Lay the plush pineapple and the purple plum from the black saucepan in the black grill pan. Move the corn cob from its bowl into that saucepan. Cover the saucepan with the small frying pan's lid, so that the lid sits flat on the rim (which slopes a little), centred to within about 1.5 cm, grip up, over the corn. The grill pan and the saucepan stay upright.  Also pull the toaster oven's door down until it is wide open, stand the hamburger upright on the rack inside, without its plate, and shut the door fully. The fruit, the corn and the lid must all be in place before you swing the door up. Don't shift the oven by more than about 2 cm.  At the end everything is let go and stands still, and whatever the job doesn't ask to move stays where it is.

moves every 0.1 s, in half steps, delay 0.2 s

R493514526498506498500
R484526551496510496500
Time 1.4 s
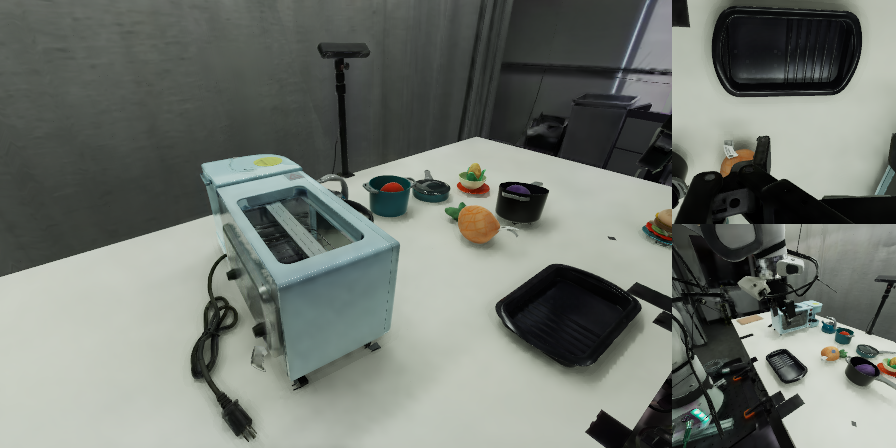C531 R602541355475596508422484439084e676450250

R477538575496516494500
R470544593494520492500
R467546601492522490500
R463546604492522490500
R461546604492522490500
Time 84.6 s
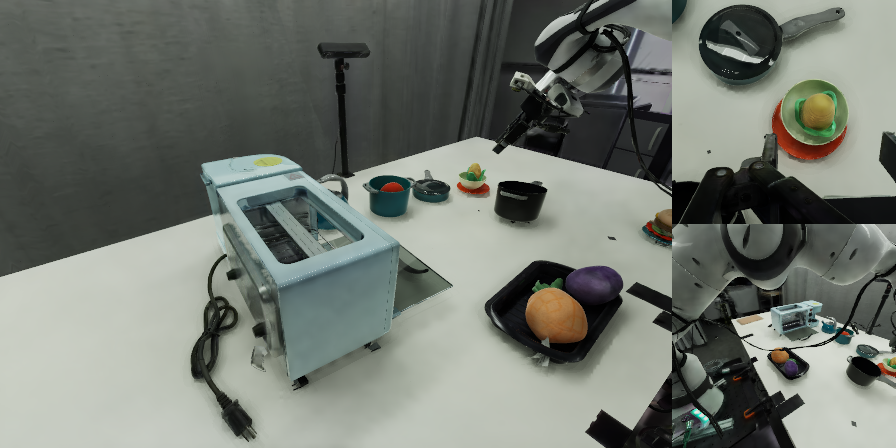C531 R610576483453585524547501588074e636492352

R466574545
R472568549
R478560549506504500500
R480554547506504500500
R480548545506506500500
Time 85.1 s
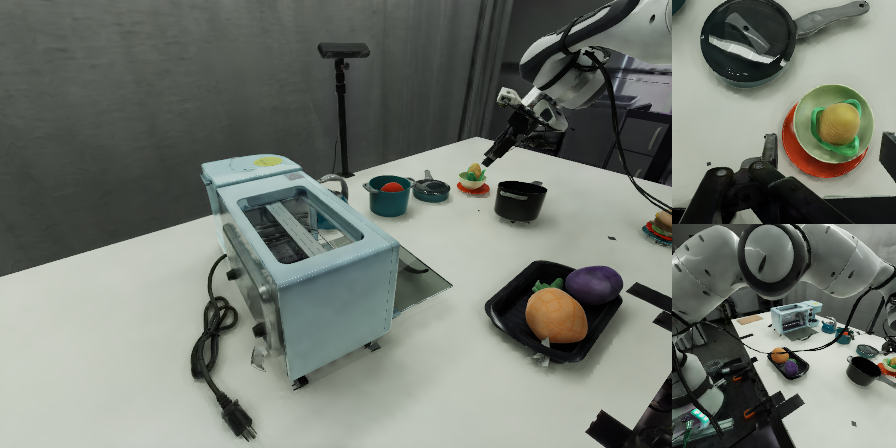C531 R604587484453585521544502590074e635499354

R482546543504506500500
R488534540504506500500
R492524536504506500500
R499516532504504500500
R503512528504504500500
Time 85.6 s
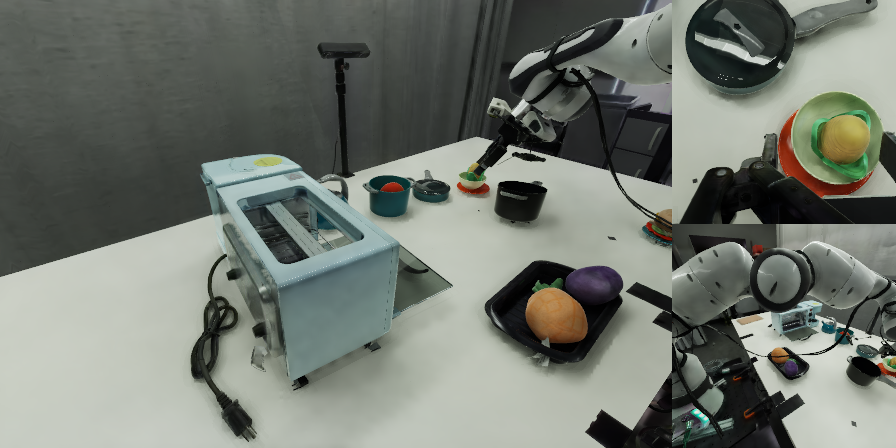C531 R601593486453586521544502590074e634506356

R505510526504504500460
R505512524504504500460
R501508522504504500460
R495500522504502502460
R491488520506500502460
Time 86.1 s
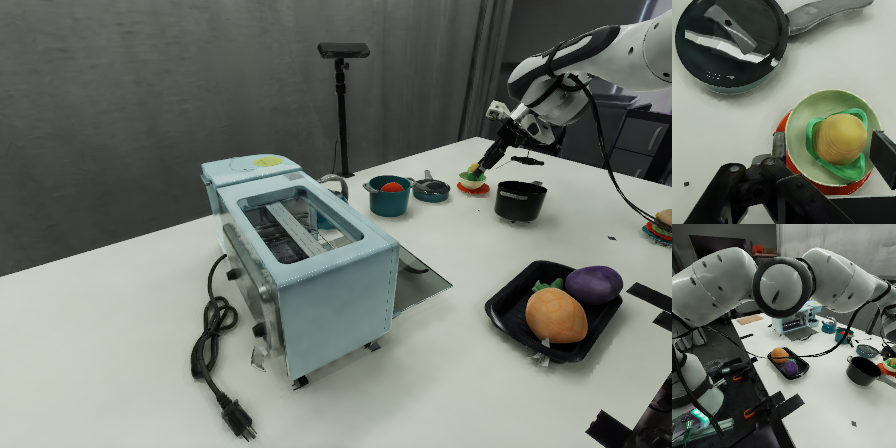C531 R602596487453586522546502589054e635509357

R489482516506500500460
R494484510504500500460
R496488504502500500460
R498494500500500500460
hold
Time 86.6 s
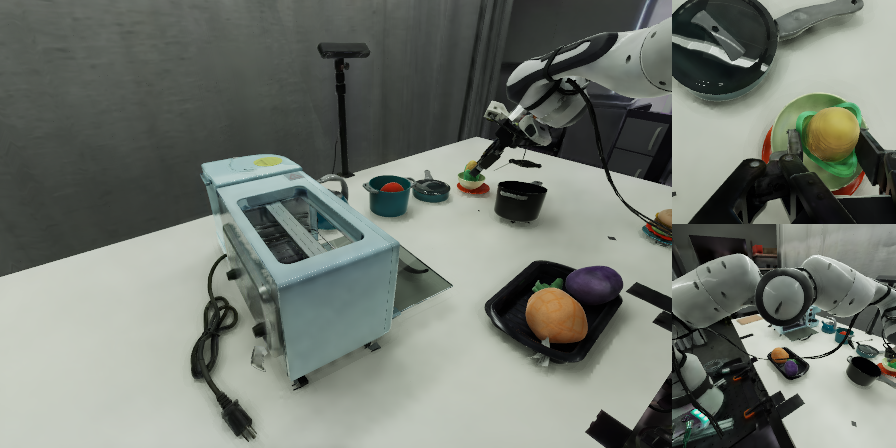C531 R601595490453585524546500589042e635512357

R500502494
R500502494
R500502494
R500480494
R500456494
R500426494
R500402494
R503388482
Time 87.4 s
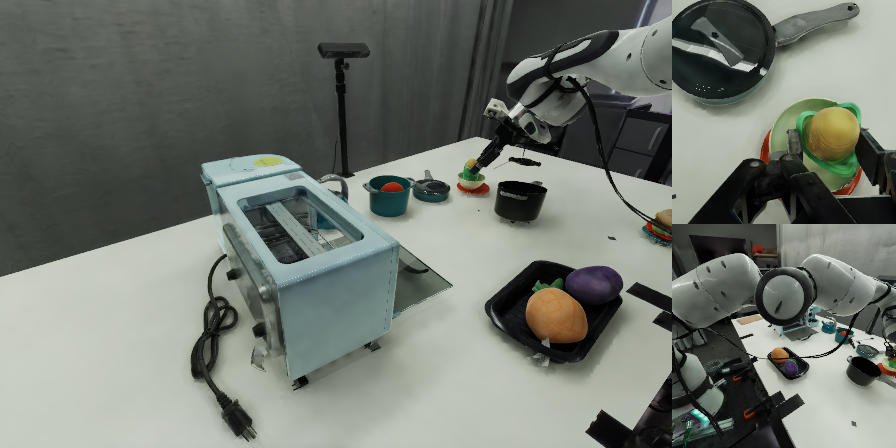C531 R601592491453584526547499588042e635510357

R505386468
R510402456492498500490
R512418447492498498490
R510448448492498498490
R508472452492498498490
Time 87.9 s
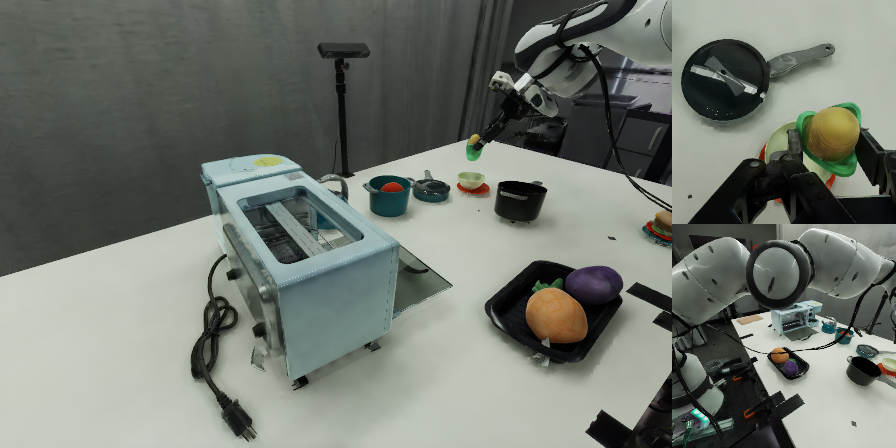C531 R601573492453584528547497588042e635502355

R508490460492498500490
R508496466492496500490
R507498470494496498490
R507494474494496500490
R505492476
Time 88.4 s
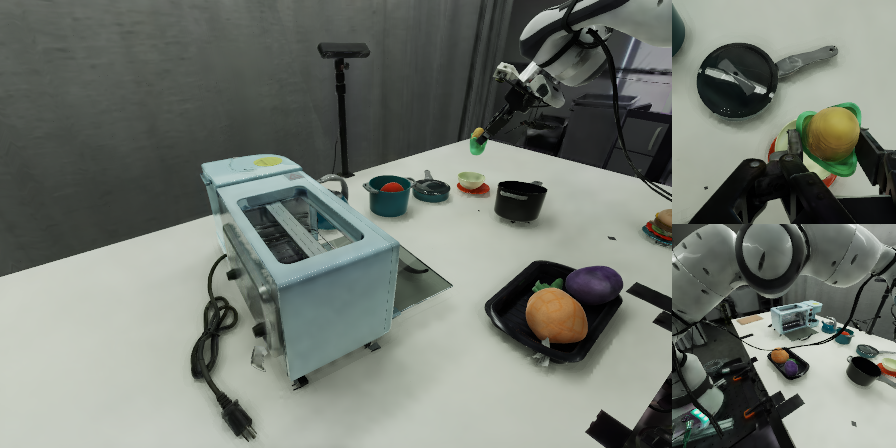C531 R601571489453584527547499588042e635495353

R503494480
R503498488
R500504494
R498506500
R498506502
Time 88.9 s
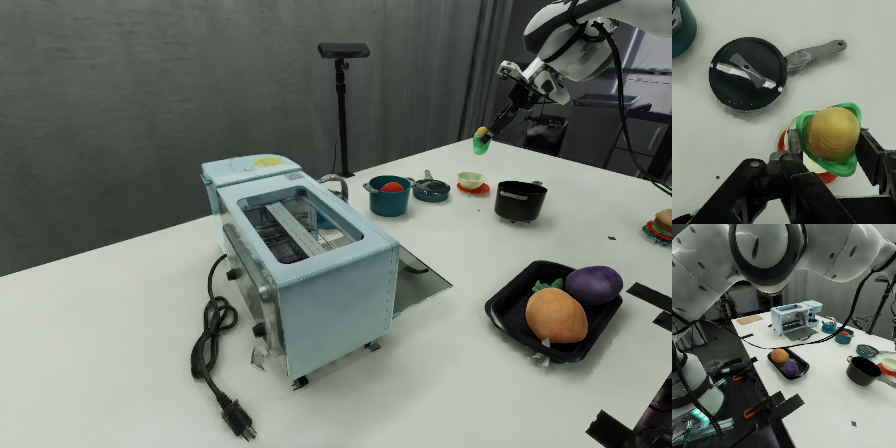C531 R602569486453585524546501589042e635493352

R498502504
R498500506
R498498506
R498498508
R498498506
R500498506
R500500506
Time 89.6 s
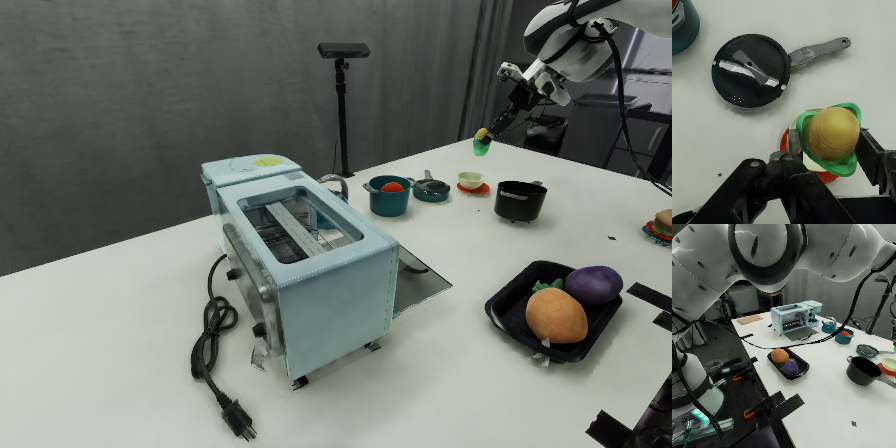C531 R602570485453585523546501589042e635492352

R500500506
R500500506
R500500506
R500500506
R500502506
R500502504
R502504504
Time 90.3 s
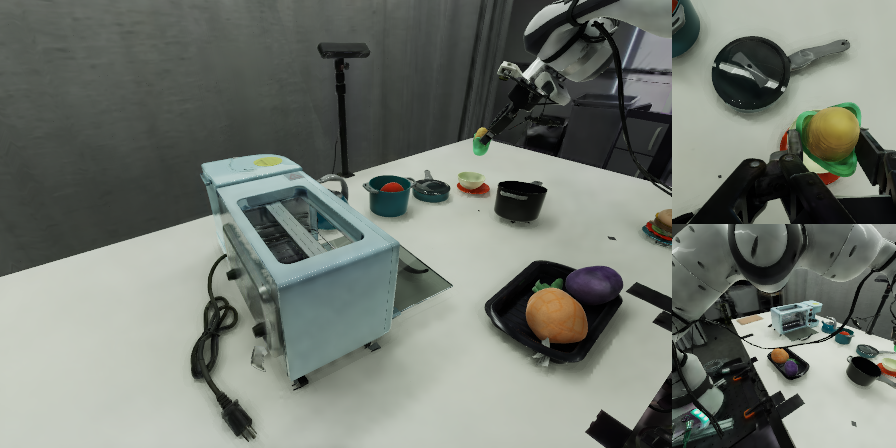C531 R602569485452585524546501589042e634492352

R502504504
R509504480497500488490
R514504455491500480490
R521504425483500467490
R525500397478502461490
R523492393478504465490
R527486381476506465490
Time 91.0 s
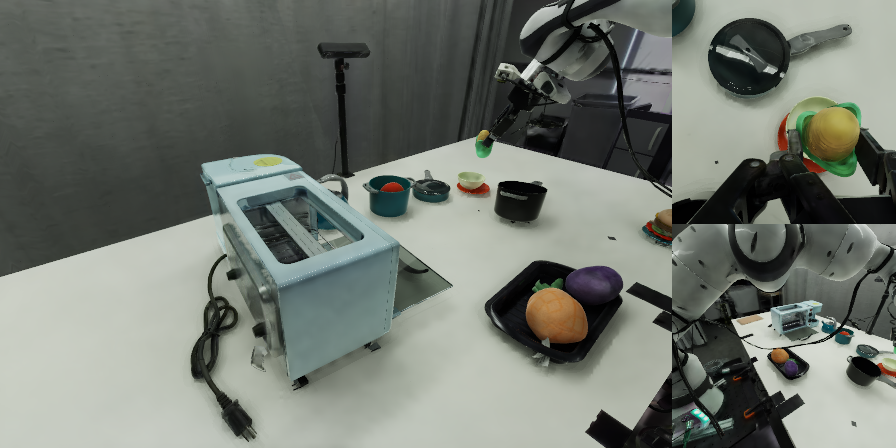C531 R604571482463591521544497590042e631490350

R534486371474506465490
R534490379473506469490
R534490373473506467490
R534492369474506465490
R531492381477506467490
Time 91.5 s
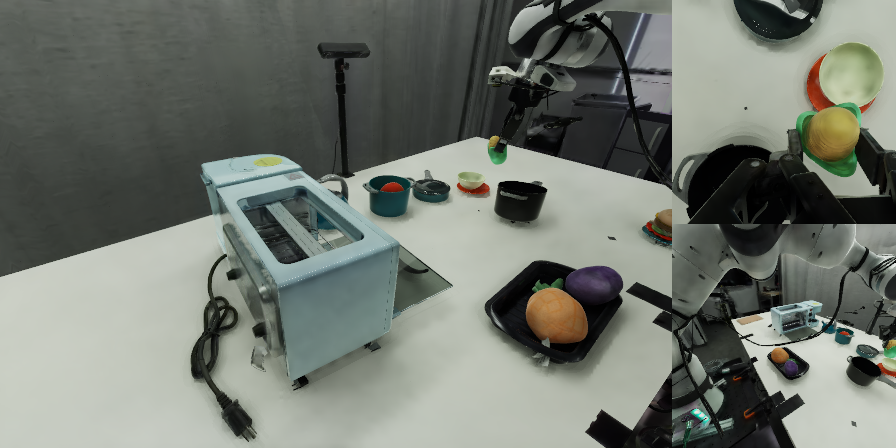C531 R608570468484598510544498590042e624481343

R529506381477506469490
R529522381477506467490
R526550403481506475490
R519572427487504483490
R514560449492504492490
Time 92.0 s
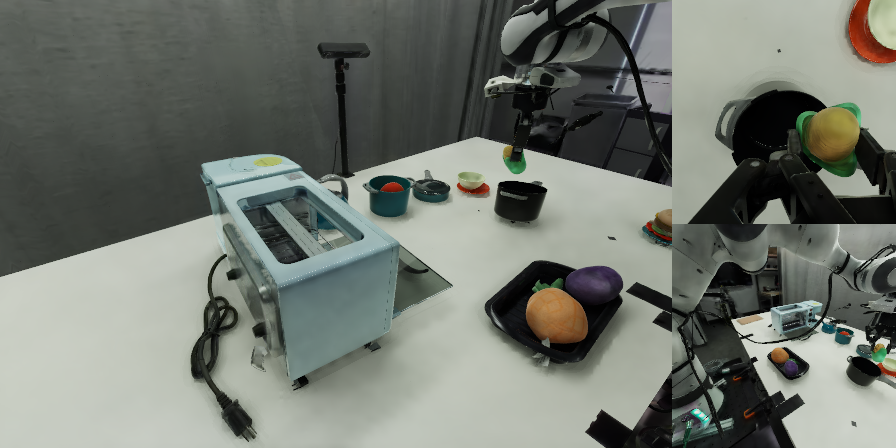C531 R612574452504600499544499590042e619477337

R515562469496504494490
R511562480
R505562486
R499560488
R494552490
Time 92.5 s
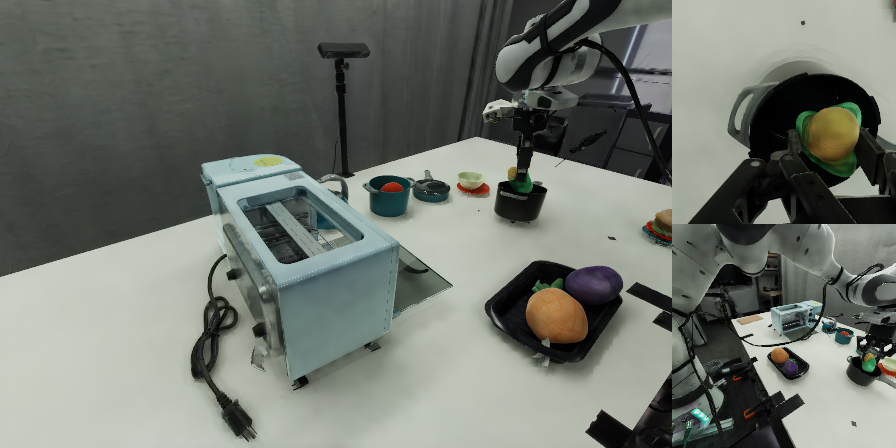C531 R614585447508600495545501589042e616479337

R494542490
R494532492
R494526492
R494524492
R494524492502504504461
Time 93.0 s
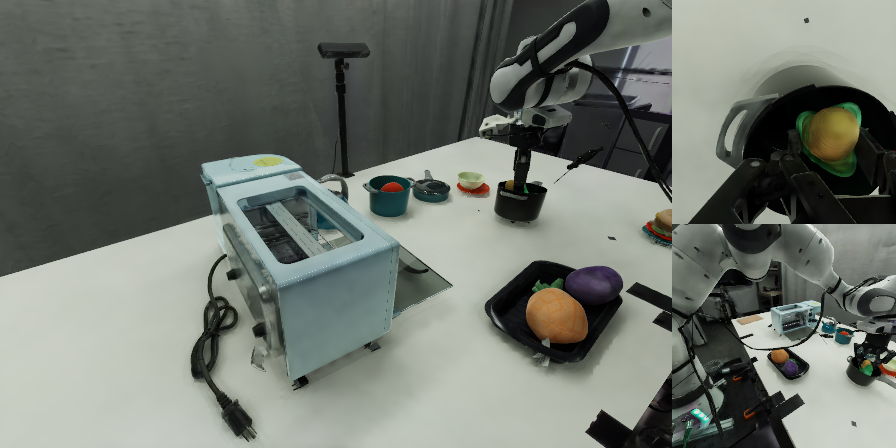C531 R614592447510599495545500589040e615482338

R496526490502504504468
R496526490502504504476
R496520490500502504483
R499520488500502504489
R501520488500502502540
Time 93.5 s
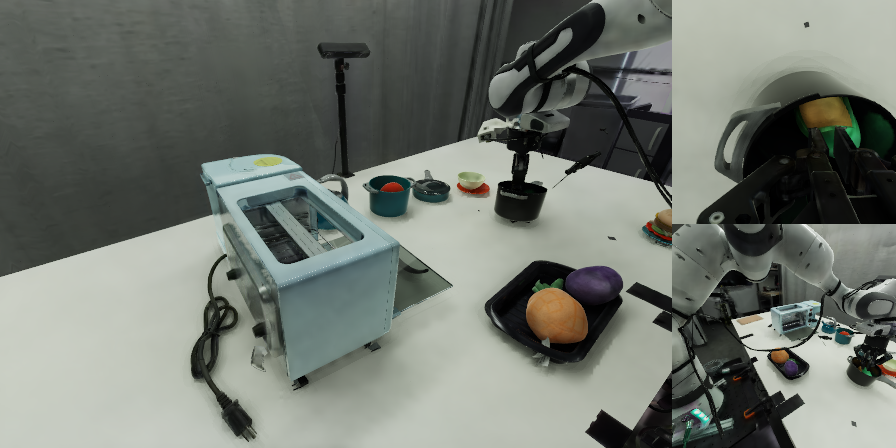C531 R614594447509600496545499589002e615483339

R498514490500502502540
R496510490500502504540
R494508490500502504540
R496508490500502504540
R498506490500502502533
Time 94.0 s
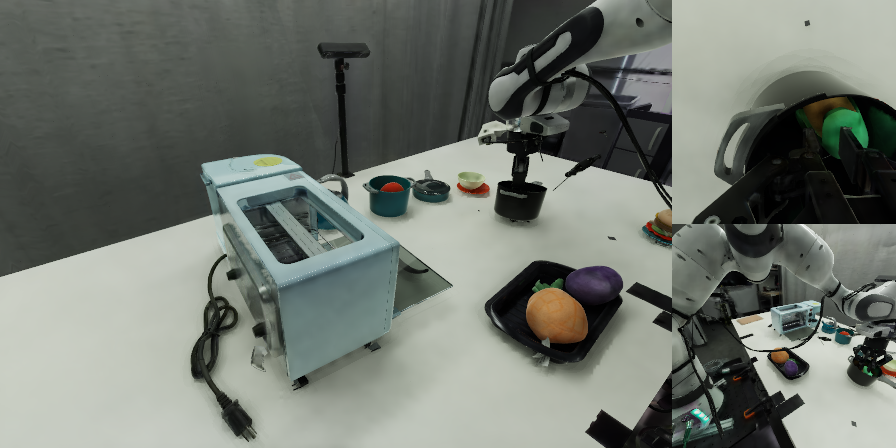C531 R614596447509600496545500589027e615483339

R498504490500502502525
R498502490500502502517
R498496492500502500508
R498490494
R498490494
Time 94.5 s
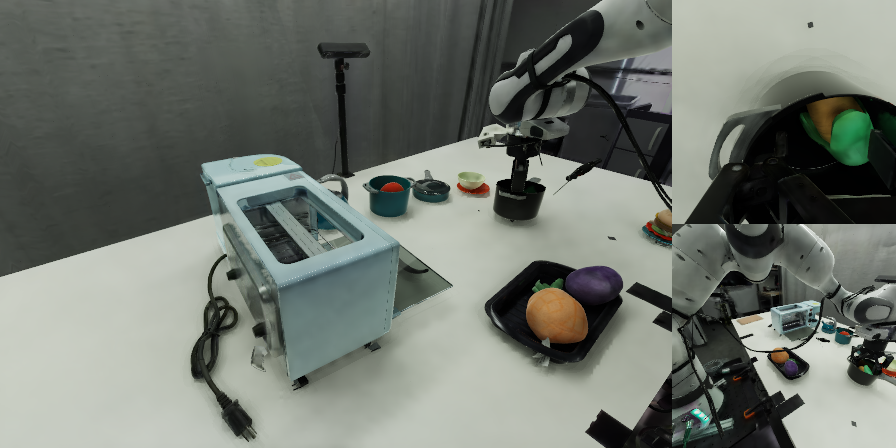C531 R614598447508600496546500589061e615483339

R500492496
R500494496
R502496498
R504498500
hold
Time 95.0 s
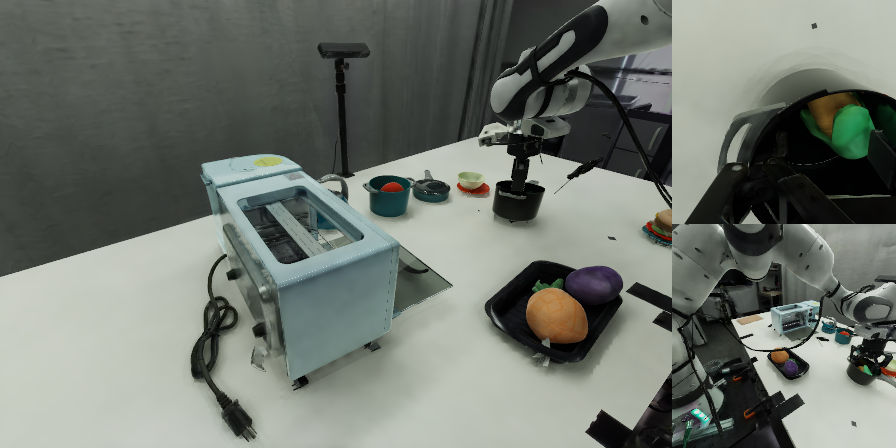C531 R613597446507600496546500589060e615482339

hold
hold
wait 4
R502470500
R502442500
R492412506
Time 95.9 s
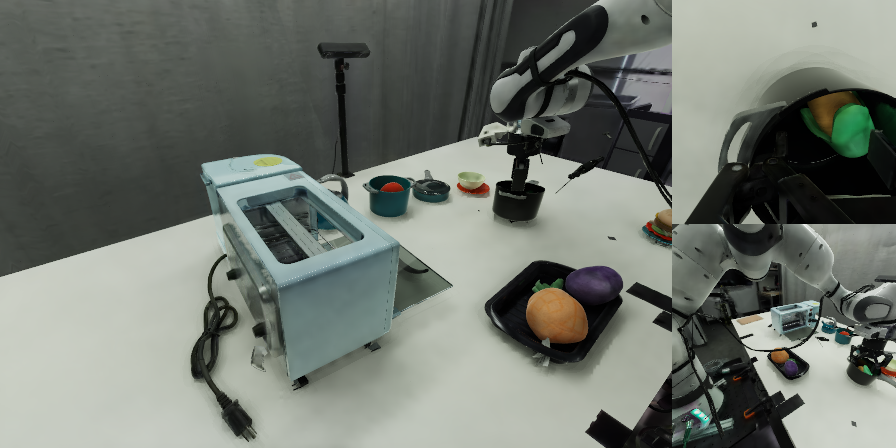C531 R614596446508600496546500589060e616481338

R482392509
R459402526498498504483
R444422542500496506483
R434444553502496508485
R452474544500496506494
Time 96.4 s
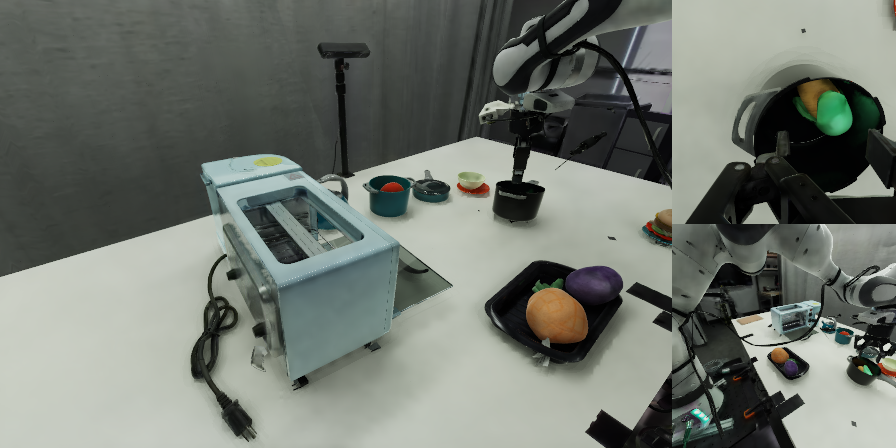C531 R610580449507600498545499589049e616478336

R446494554503490516500
R437508565509482526500
R433514571512474537500
R432516579518468543500
R434516579520466545500
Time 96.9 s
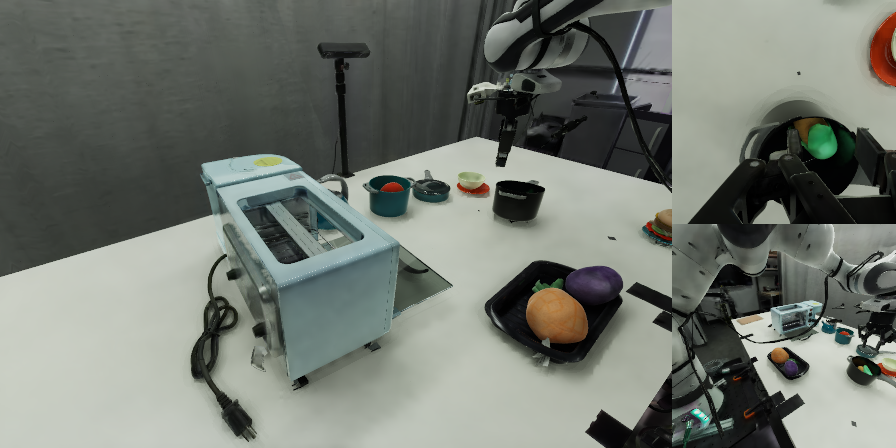C531 R599574455498600501540499591043e618479338

R436516579522466545500
R436516577522466545500
R434516577524466547500
R434516579524466547500
R436516581526466547500
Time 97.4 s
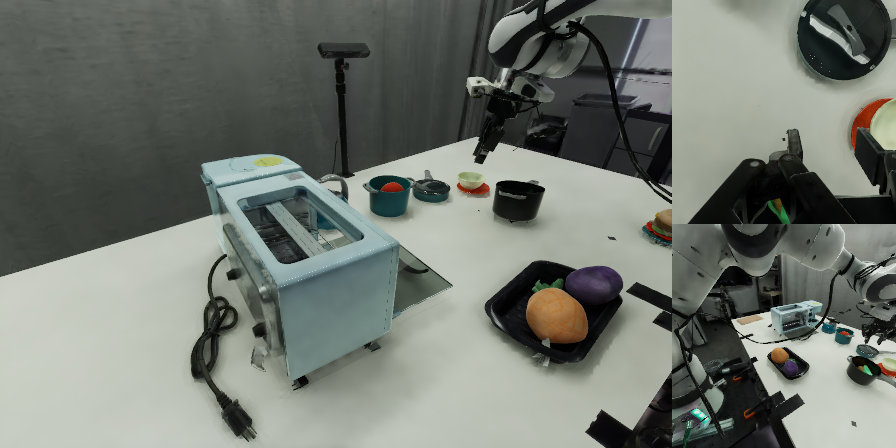C531 R588575464471595509523498597043e623483343

R438530577524470541500
R445540574522476537500
R449544566519480531500
R459540558515486525500
R470538551513490517494
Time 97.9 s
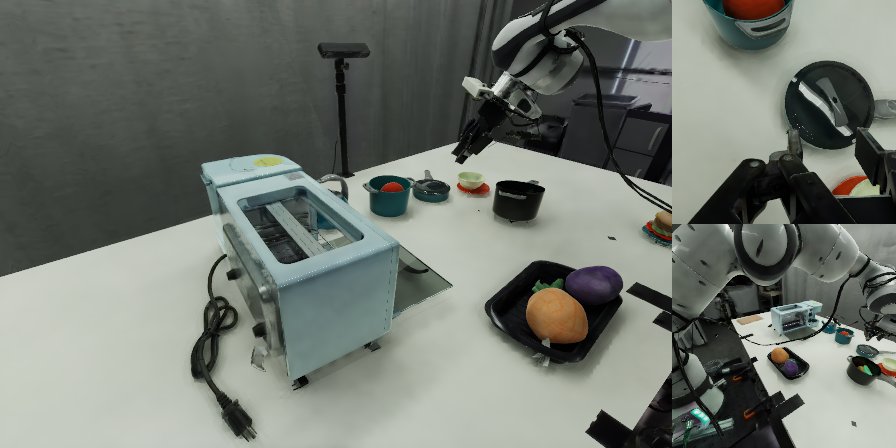C531 R578579472449585511508492599043e628491349

R478534543509494512494
R484530535510496510495
R489528532508498510500
R491526530508498510500
R493524530508498508500
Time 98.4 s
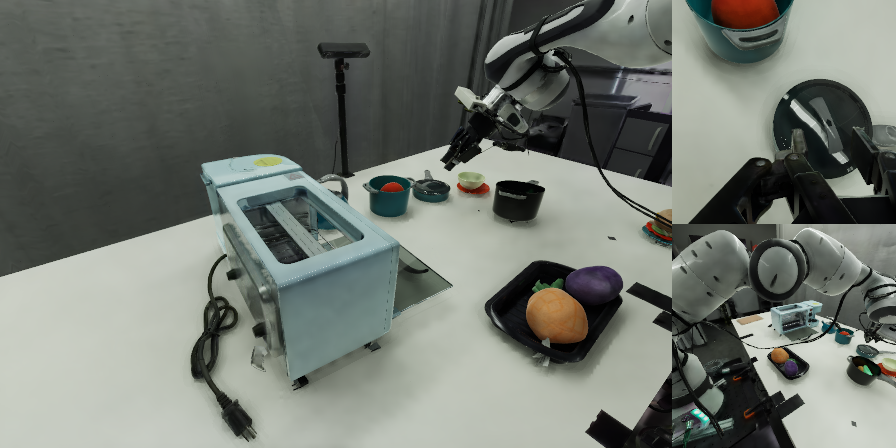C531 R573584475445583512505489599036e628500353

R495526528508498508500
R495524528508498508500
R497520526506500508500
R499514526506500508500
R501510526506500508500
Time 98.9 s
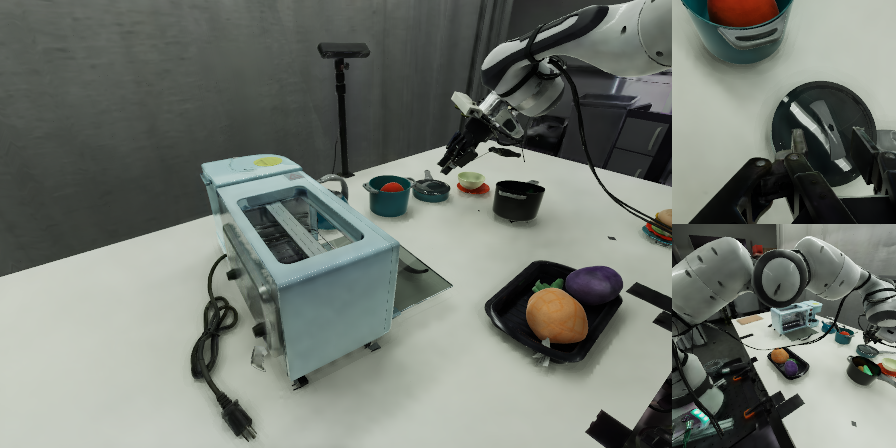C531 R572587476445582511504489599036e628503354

R501508524506500508500
R503508522506500508500
R503510520506500508500
R503508518506500506500
R501506514504500504500
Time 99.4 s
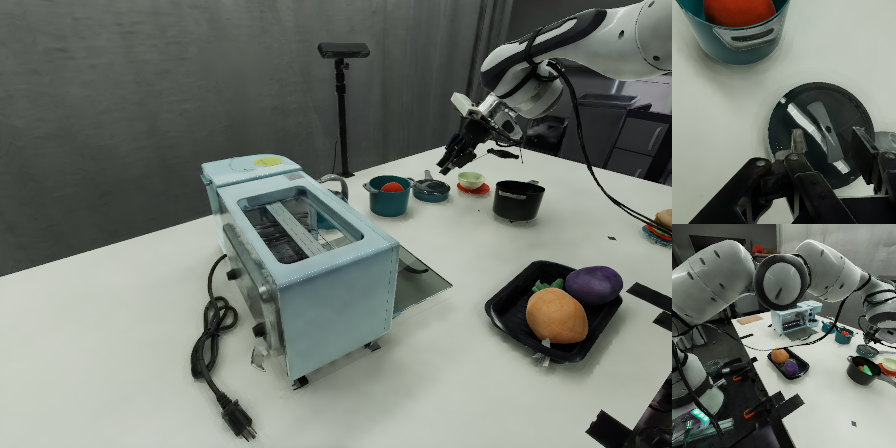C531 R572588477443582512505488599036e628505354

R498502510
R496498504
R496496500
R498496498
hold
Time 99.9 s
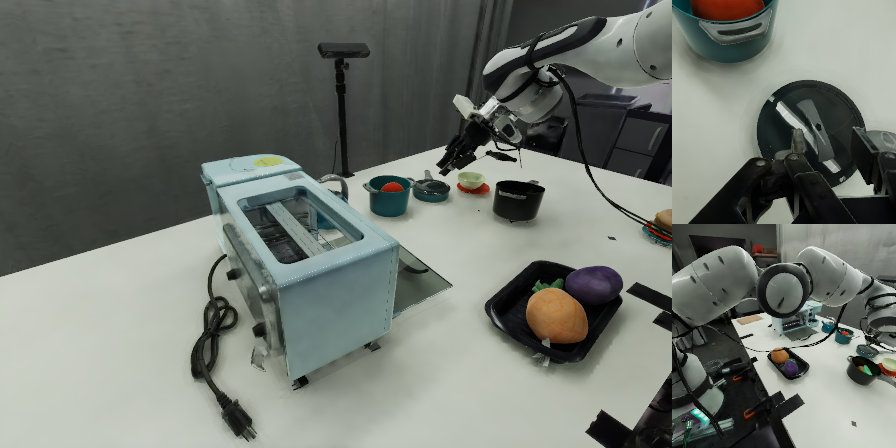C531 R572589479442580514505486599036e629508355

hold
R500502496
R500502496
R500502496
R500502496
R500502496
R500502496
R502502496
R502502496
R502502496
R502500496
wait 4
R500502500
R496508500
R492512502
R490516502
R488518505
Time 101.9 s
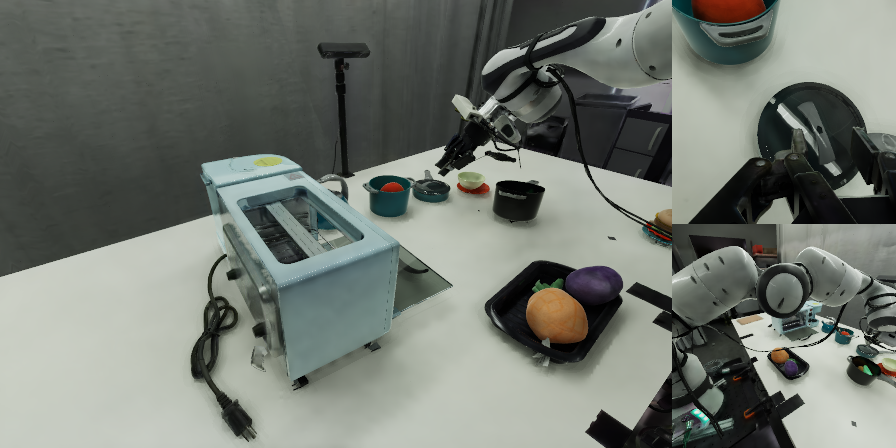C531 R571589479442580513504487599036e629508355

R488522507
R488522509
R487522513
R487520517
R485520519
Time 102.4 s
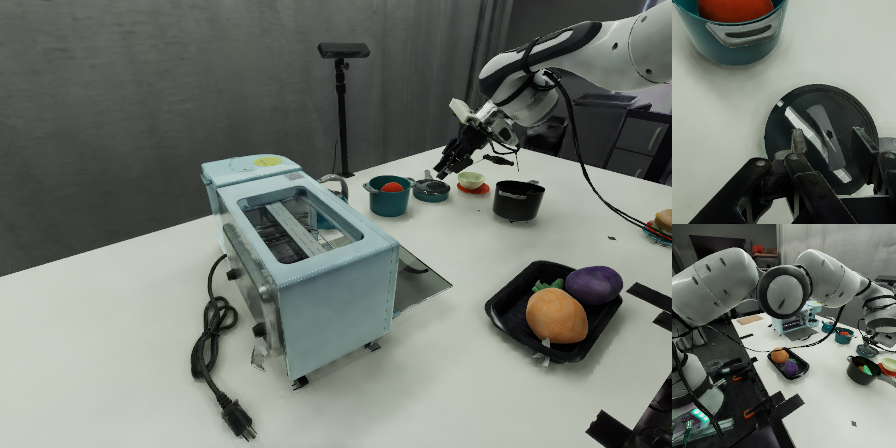C531 R570592477442580512503488599036e628509355

R485520521
R483520521
R483522521
R485522521
R487522519
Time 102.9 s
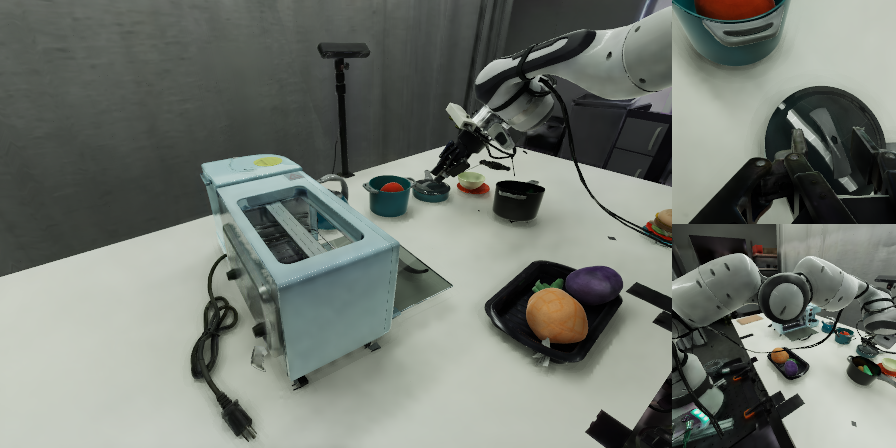C531 R568594478442580512503487599036e628513355

R489520520
R493520518
R495520516
R497520514
R497520514
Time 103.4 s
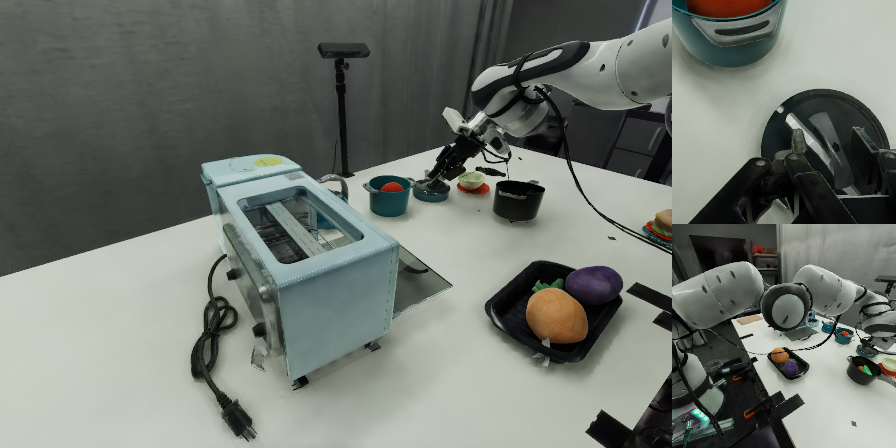C531 R566597479441580513503487599036e627518356

R499520514
R499520514
R501524512
R502524510
R504524508
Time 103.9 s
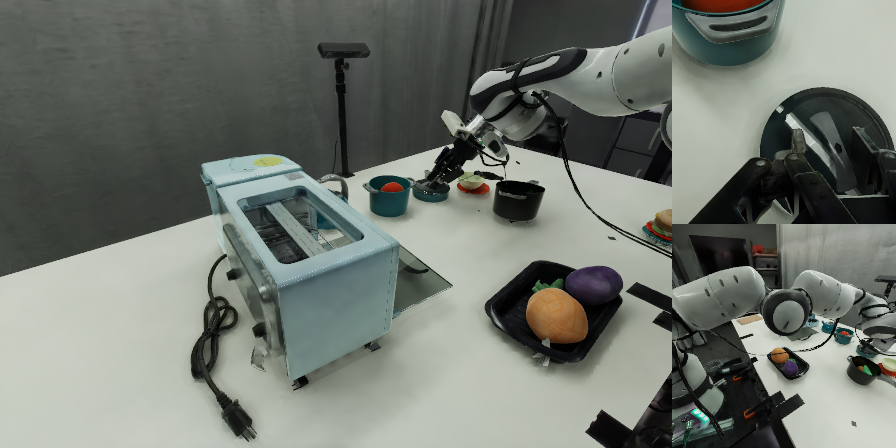C531 R565599479441580513504486599036e627520356

R504524506
R506524506
R506524506
R506524506
R506522504
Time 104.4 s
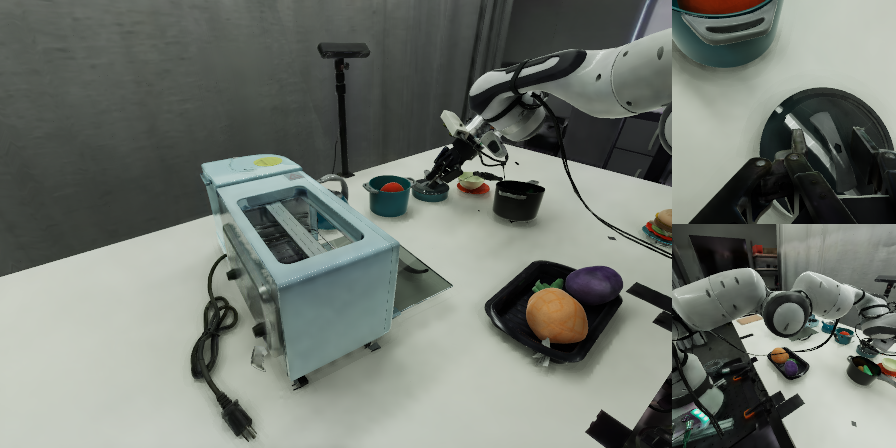C531 R565599480441580514504486599036e627521356

R500500500
R500500500
R500498500
R500496498
hold
R500498498500498500493
R500498500500498498494
R500498500500498498466
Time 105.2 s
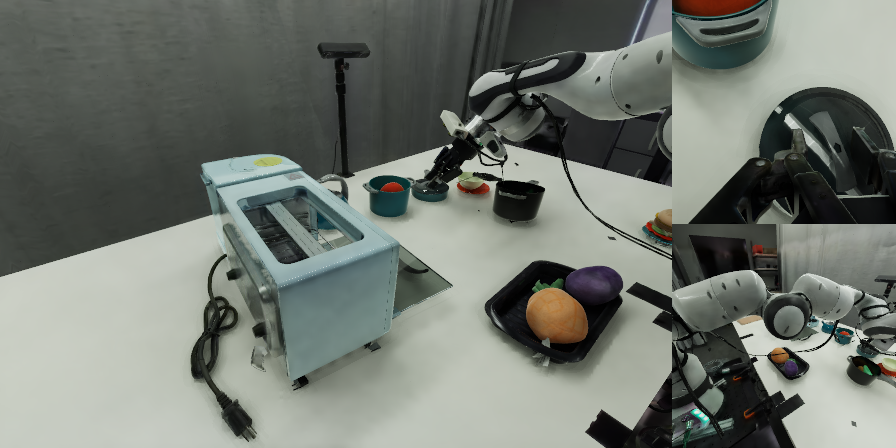C531 R565599480441580514505487599035e627522356

R500498498500498500470
R500500498500498500472
R498500498500498500482
R498500498500498502483
R498500498500498502483
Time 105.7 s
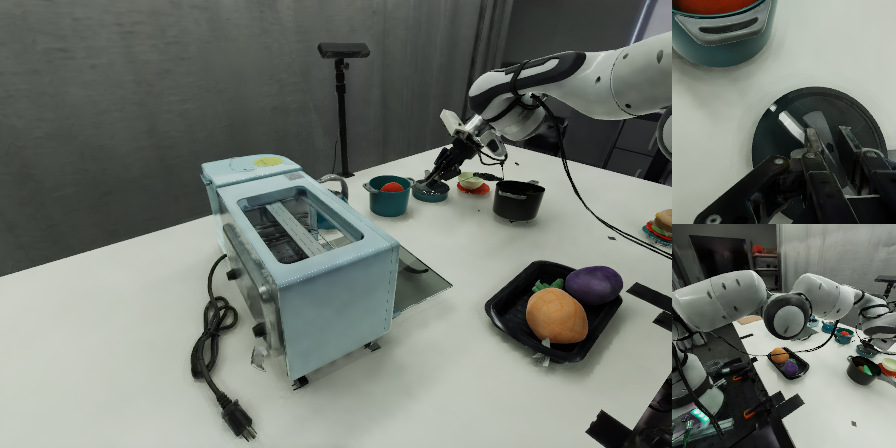C531 R565599480442580514505486599017e627522356

R498500498500498502483
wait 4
R498482498
R498462498
R500434496
R502404496
R535384482
R568374465496500502485
R592392452494498502485
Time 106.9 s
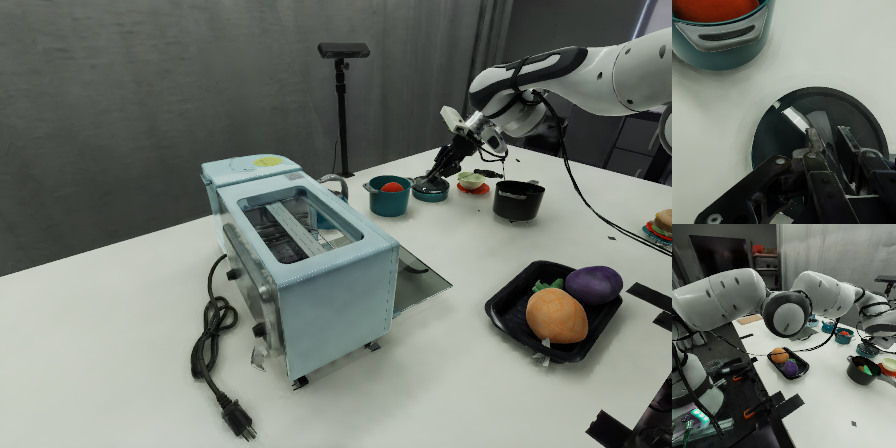C531 R566593481442580515505485599015e628517356

R603410443494496504485
R597428434492496506490
R591444430490496510490
R585450430489496512490
R583452434489494514490
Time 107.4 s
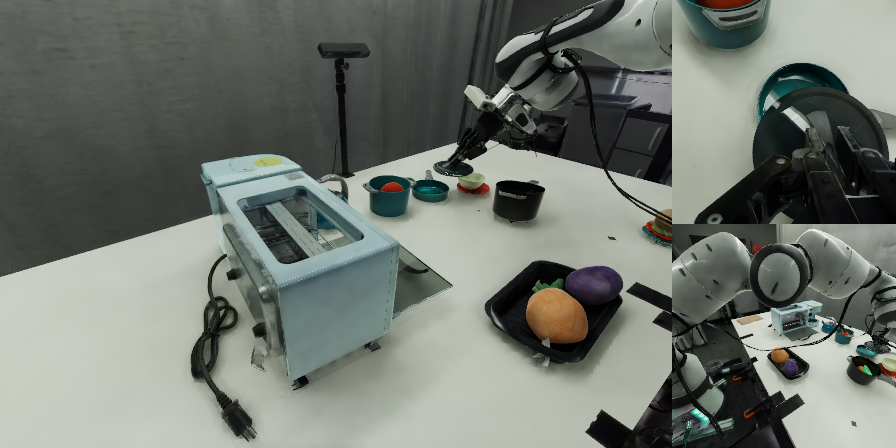C531 R583583477444582513507489599015e633499354

R581452438491496514490
R573450443491496514490
R560450449493496514490
R548450456495496512490
R530454465499496512490
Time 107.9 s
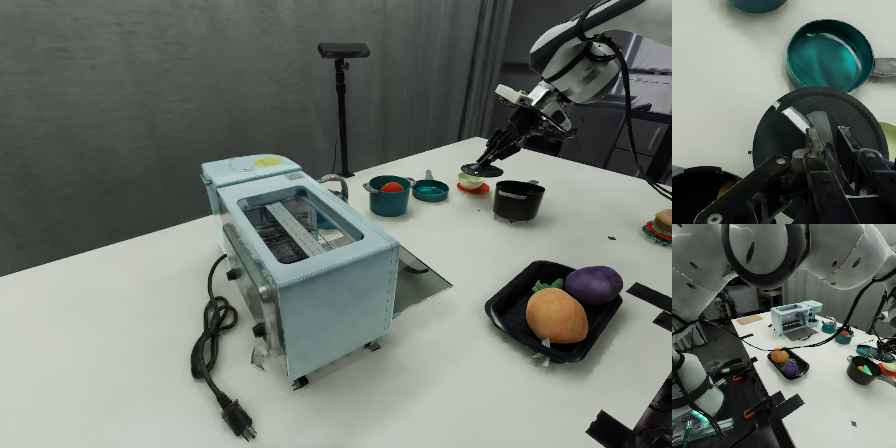C531 R600581469441581506507498600015e640490352

R521456471501496512490
R515456475502496510490
R515456477502496510490
R513456481502496510490
R513456483502496510490
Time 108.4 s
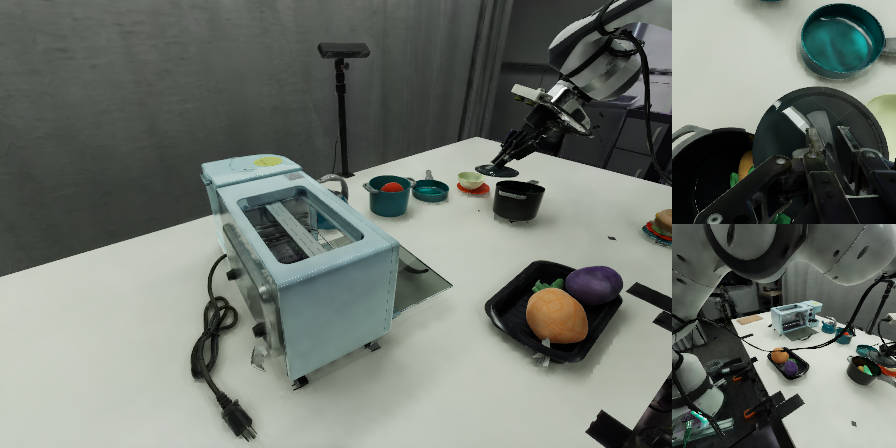C531 R606581466440580503507501600015e644487351

R513456483504496510490
R513458483504496510490
R509458484504496510490
R505458486504498508490
R498458490506498508490
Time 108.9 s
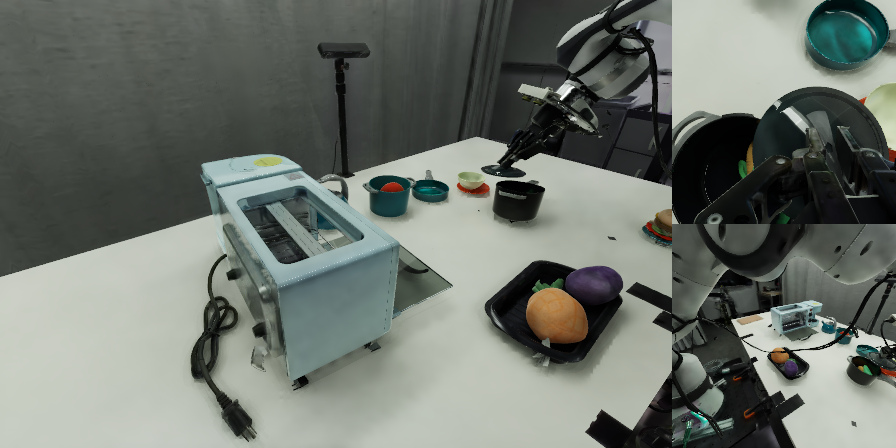C531 R610580464439579502507503600015e645486350

R494458490506498508490
R492458492506496508490
R492458492506496508490
R496462492506498506490
R498474492
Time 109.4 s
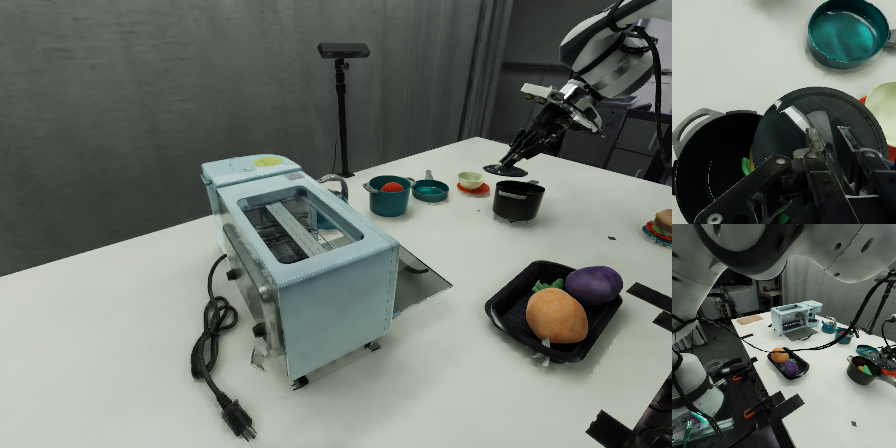C531 R610578464437578502506503600015e646485350

R500488494
hold
R500506500
R500508504
R500506506
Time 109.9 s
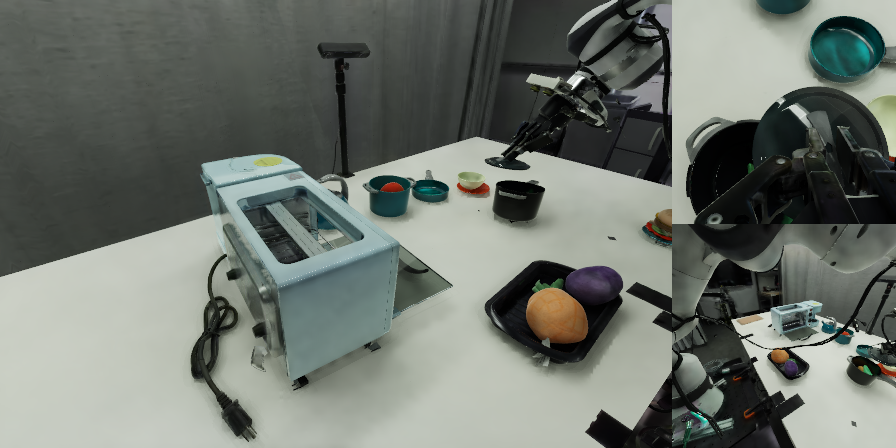C531 R610574462436577503505501600015e646481348

R500504508
R500502508
R500502508
R500502508
R500502508
R500502508
R500502508
R500502508
R500504508
R500504508
R500504506
R500504504
R500504502
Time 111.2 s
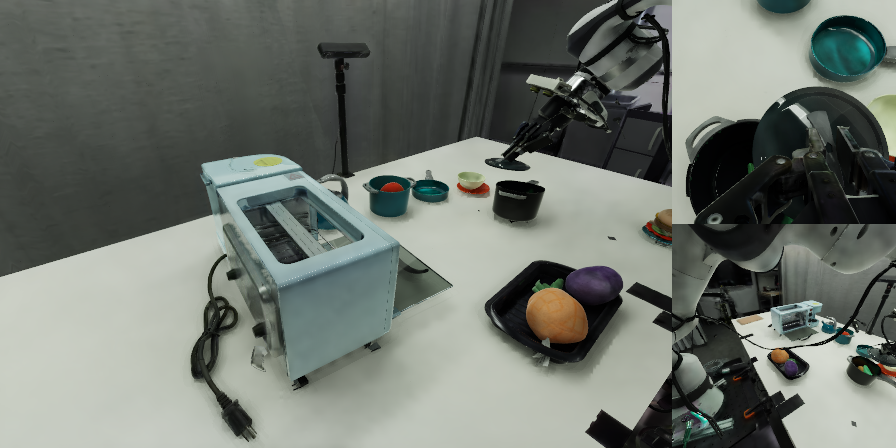C531 R610574463436577503505501600015e646482348

hold
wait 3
R503502480
R508506458
R513508439
R514508419
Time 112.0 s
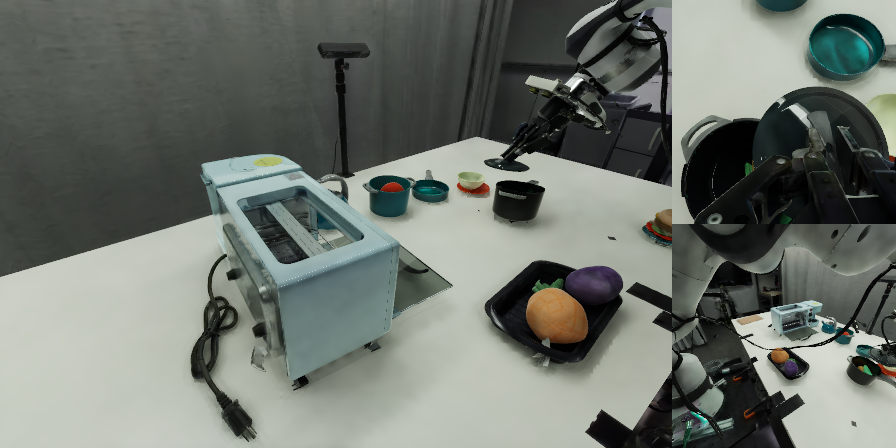C531 R610576463436577503506501600015e646481348

R514500411
R514494411
R512490416500498502490
R509492426
R507498438
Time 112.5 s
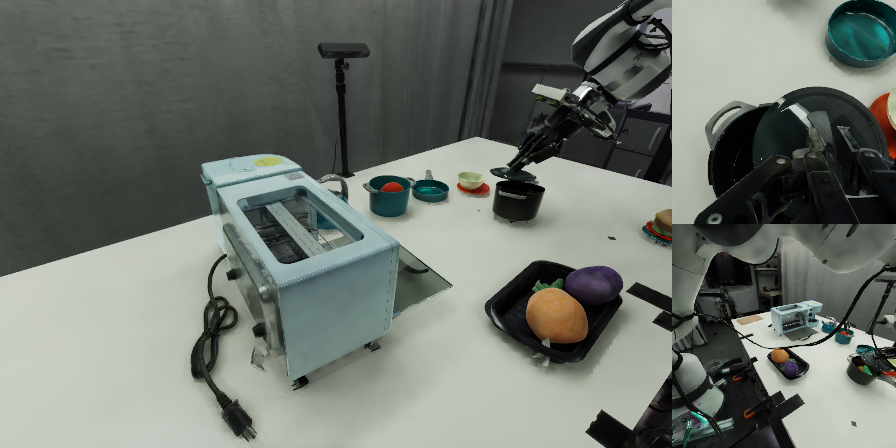C531 R612579454436577503507502600014e646477345

R504502450
R502506460
R500506466
R497506470
R497506474
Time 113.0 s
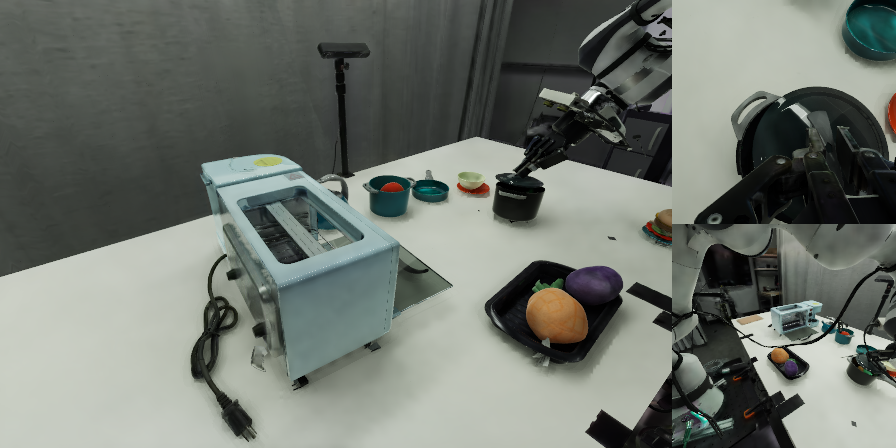C531 R614581449436577502507503600014e646474342

R497508476
R497504478
R497502480
R497500480
R497500480
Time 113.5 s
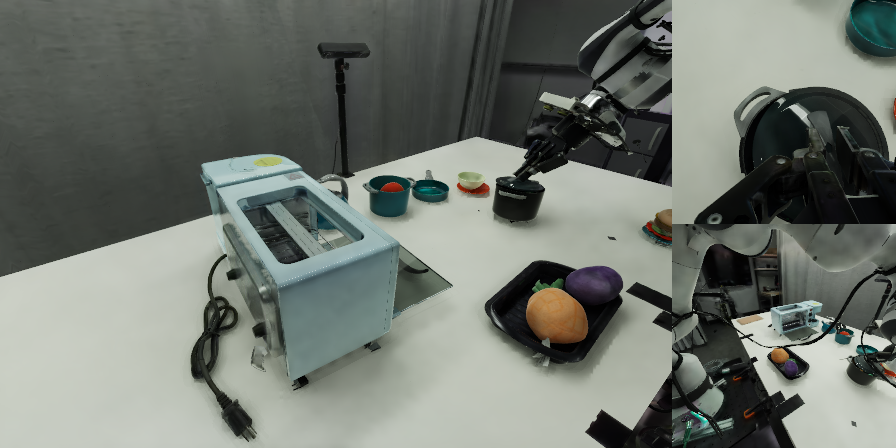C531 R614583449436577503507502600014e646473342

R497500480
R497500480
R499500480
R499500482
R499498484
R498498492
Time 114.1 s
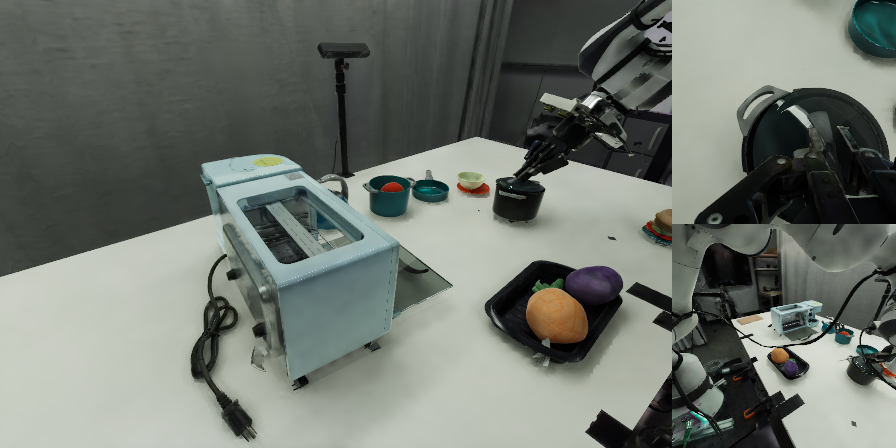C531 R613583447436577503506501600014e646473342

R498496496
hold
R500496502
R502498504
R502498504
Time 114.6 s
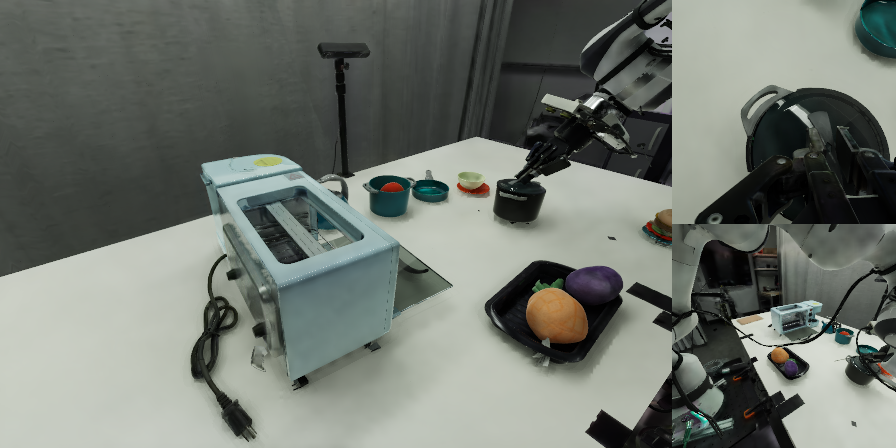C531 R613583446436576502506502600014e646472341

R502498504
R502498504
R502498504
R502498504
R502498504
R502498504
R502498504
R500498504
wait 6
R502502500498500498520
R502502500498500498520
R500502500498500500520
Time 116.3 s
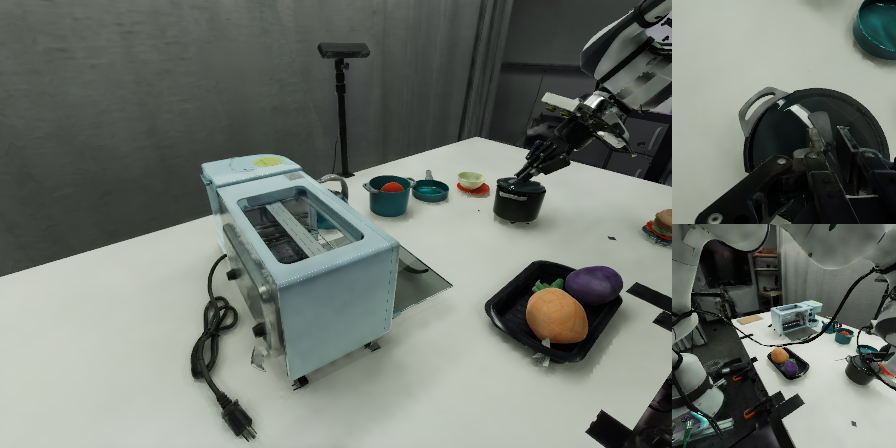C531 R613582446436576503506501600014e646472341

R500502500498500500512
hold
hold
hold
hold
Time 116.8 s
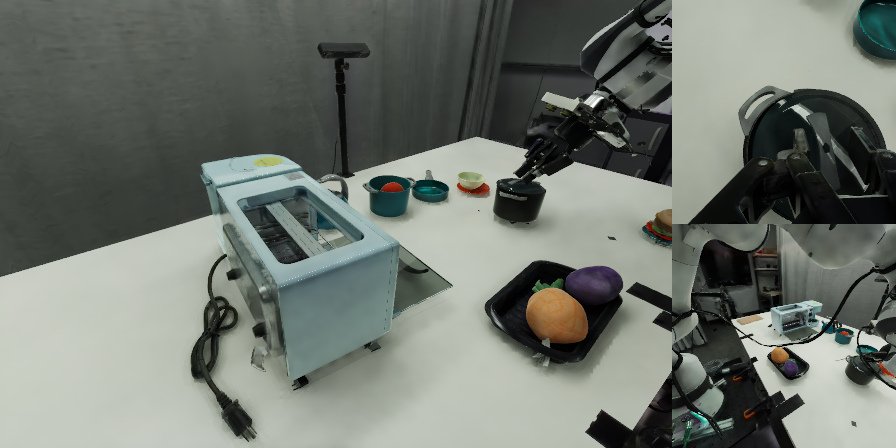C531 R613582446436577503505501600034e646472341

hold
hold
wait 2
R508476498
R516450499
R535436488504508502500
